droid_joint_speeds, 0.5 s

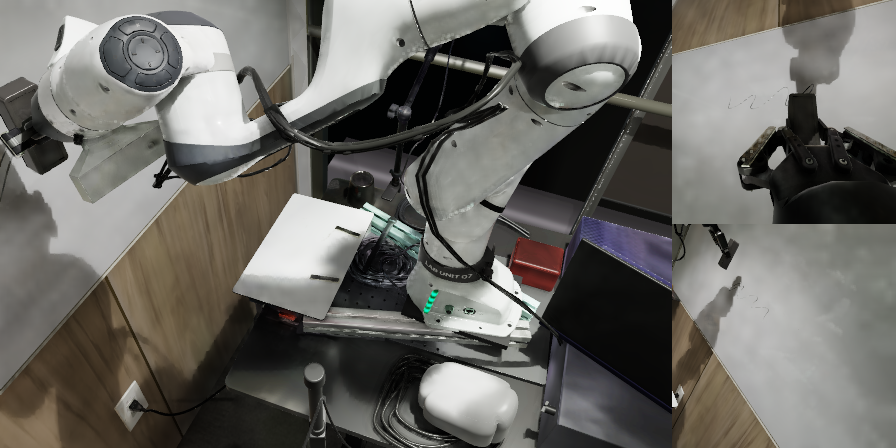R joints -29 -25 56 -130 -32 154 69, 560 270 479, 79 -15 -60, 21 98 3, 49. Camera -34 672 947, 25 -63 -74, -93 -37 0

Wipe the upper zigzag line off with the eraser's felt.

[0.10, -0.26, 0.03, -0.20, 0.15, -0.32, 0.26, 0.90]
